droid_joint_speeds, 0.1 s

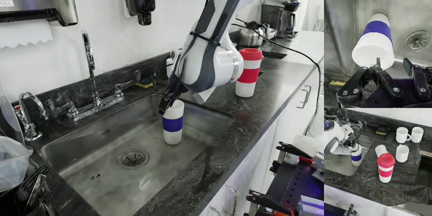R joints 12 17 -1 -146 22 192 -24, 563 53 20, 49 1 -87, -17 98 -9, 50. Camera 113 582 384, 59 -66 -46, -76 -65 -4

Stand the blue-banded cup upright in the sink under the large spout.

[-0.07, 0.13, 0.07, 0.02, -0.06, 0.11, 0.04, 0.41]
